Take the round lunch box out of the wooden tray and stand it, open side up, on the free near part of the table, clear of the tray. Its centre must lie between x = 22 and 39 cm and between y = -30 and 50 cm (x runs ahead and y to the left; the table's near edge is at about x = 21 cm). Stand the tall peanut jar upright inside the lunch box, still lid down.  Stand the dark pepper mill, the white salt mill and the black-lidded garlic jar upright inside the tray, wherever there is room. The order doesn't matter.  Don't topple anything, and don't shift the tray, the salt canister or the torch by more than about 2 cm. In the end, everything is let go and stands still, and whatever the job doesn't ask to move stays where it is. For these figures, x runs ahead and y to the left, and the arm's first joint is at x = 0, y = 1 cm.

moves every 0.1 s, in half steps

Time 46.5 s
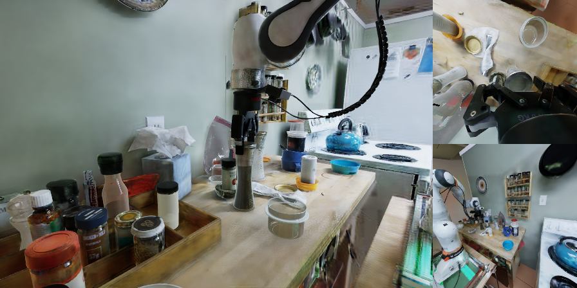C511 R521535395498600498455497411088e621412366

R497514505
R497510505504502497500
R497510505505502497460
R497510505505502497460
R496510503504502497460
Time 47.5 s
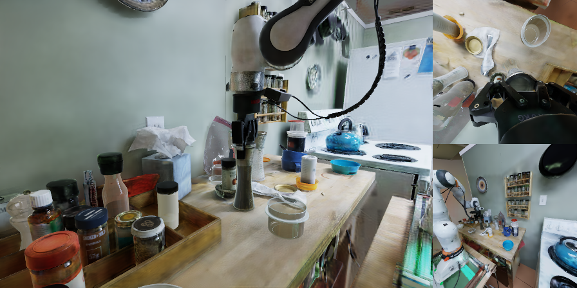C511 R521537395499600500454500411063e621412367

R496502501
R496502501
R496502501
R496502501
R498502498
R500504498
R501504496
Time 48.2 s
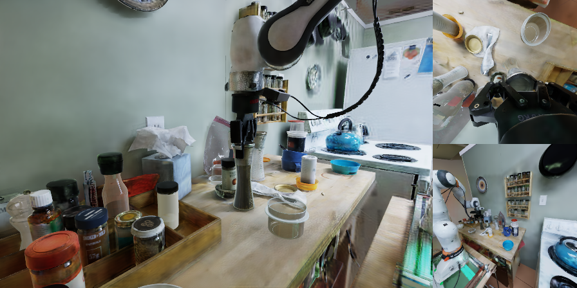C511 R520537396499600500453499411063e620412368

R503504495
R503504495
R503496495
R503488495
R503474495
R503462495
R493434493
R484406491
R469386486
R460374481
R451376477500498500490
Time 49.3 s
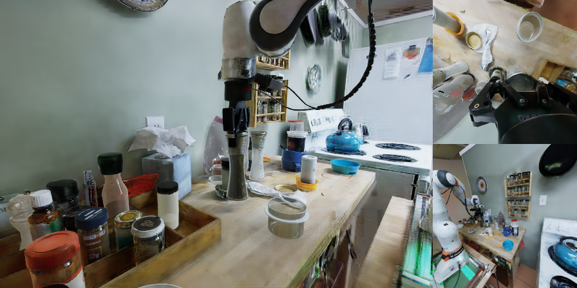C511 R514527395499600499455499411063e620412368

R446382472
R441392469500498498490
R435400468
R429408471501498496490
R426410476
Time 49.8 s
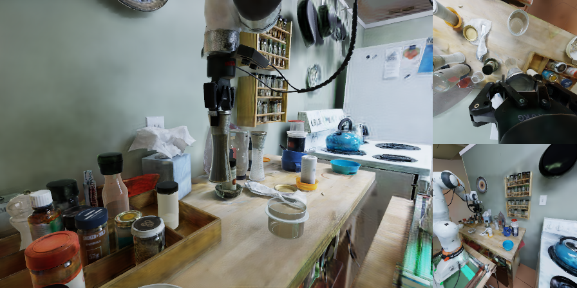C511 R502513390498600499457498410063e616413369

R422414477501498496490
R422414475
R418416475502498498490
R417418474502498498490
R413426472502498498490
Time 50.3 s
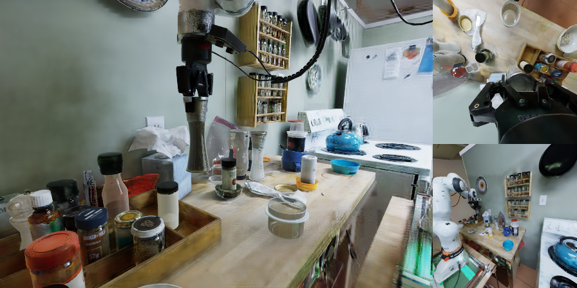C511 R487505386498600499460498409063e606419375

R411430473501498496490
R409442471501498496490
R407450472
R433456481
R440462483500500498490
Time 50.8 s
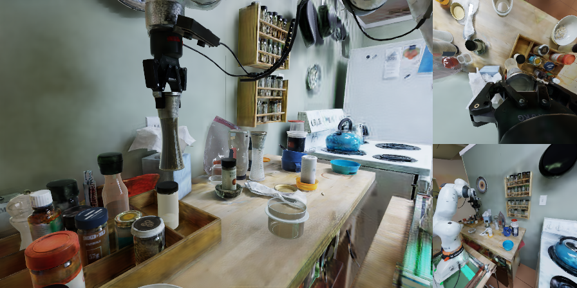C511 R471504380499600499462499407063e591429379

R449464490
R451464491
R466460492
R476464492
R485464497
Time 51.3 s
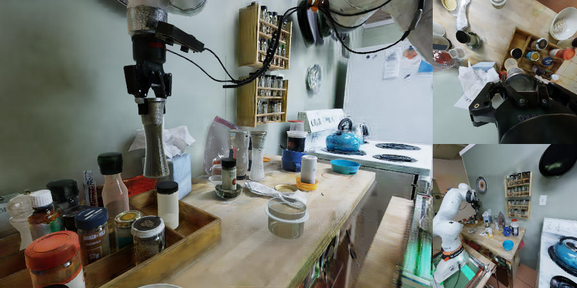C511 R462507378499600498463498407063e582437380

R491464498
R494464501
R498462500
R498460500
R500460500
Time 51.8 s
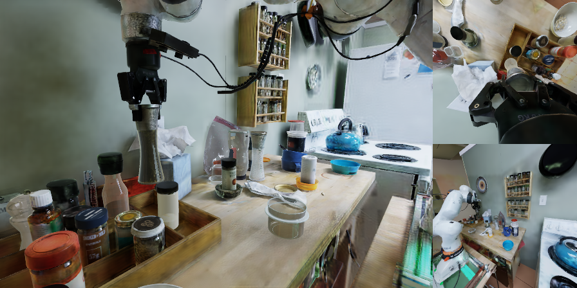C511 R459510378499600498463498407063e579441379

R500458500
R504454501
R507450503
R511446504
R511444504
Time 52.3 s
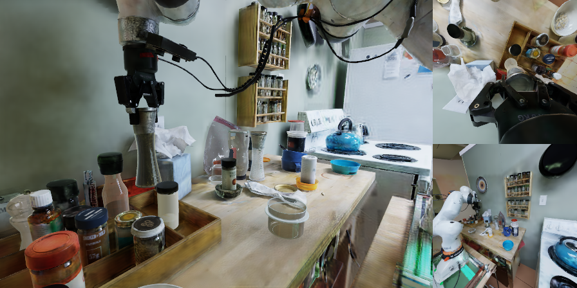C511 R457512377499600498463498407063e578442379

R513444504
R513444504
R513450502
R513462502
R511478502
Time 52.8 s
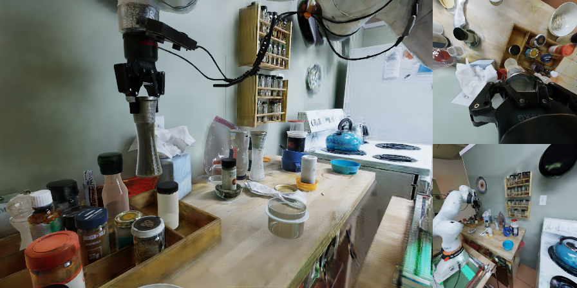C511 R458505377499600499462499408063e578442378

R509494502
R505506503
R502510502
R502510500
R502508498
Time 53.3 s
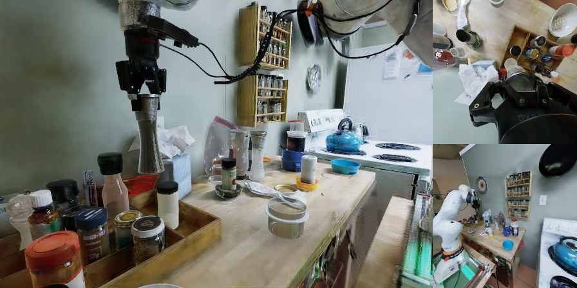C511 R459505378500600500461500408063e579441378

R500506498
hold
hold
hold
hold
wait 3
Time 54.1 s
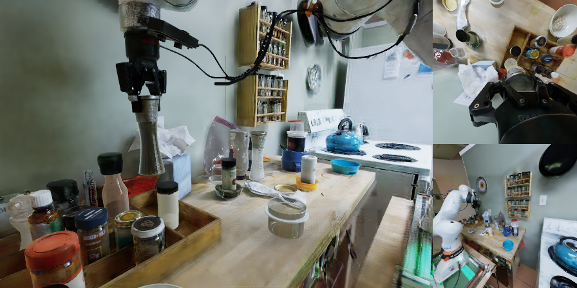C511 R459505378500600500462500408063e579441378

hold
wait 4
R495504503
R487510505
R487522505
R486534503
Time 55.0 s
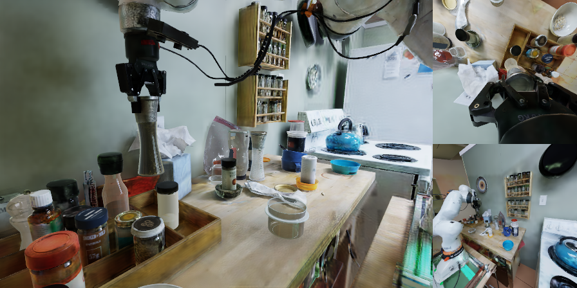C511 R459506378500600500461500408063e578441378

R485556499
R489572496
R491582496
R495584497
R496570499
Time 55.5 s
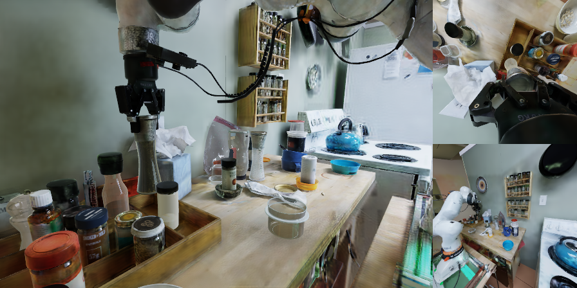C511 R458518378500600500462500407063e577443379

R496558501
R496546501
R496542501
R496542499
R496542499
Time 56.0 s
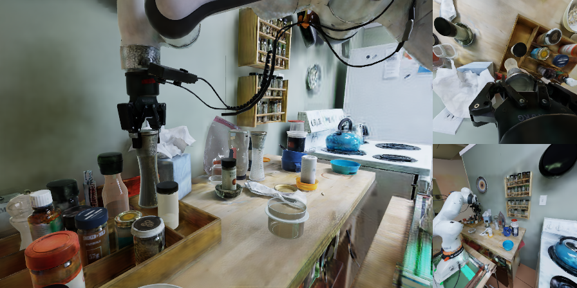C511 R458526378500600500462500407063e577443380

R498538498
R496534499
R496528499
R496526499
R496524499
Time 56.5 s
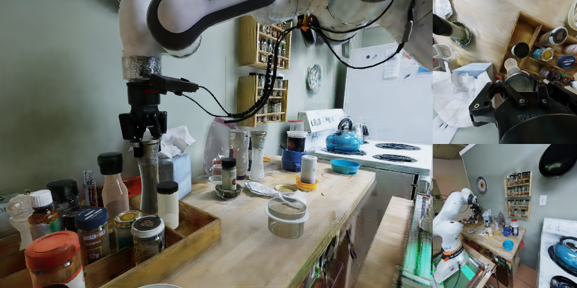C511 R458531378500600500462500407063e577444380

R496526499
R496520499
R494516499
R494510499
R492506500
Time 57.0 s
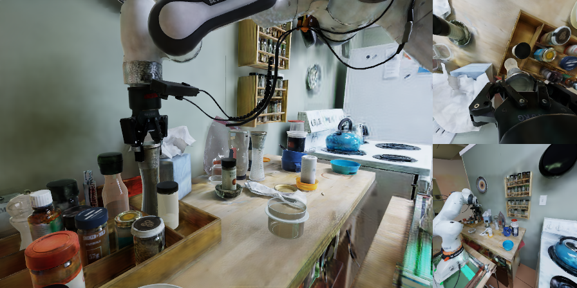C511 R459534378500600500462500407063e577444381

R492506500
R491506498
R493506497
R493504497
R493502497
R493498497
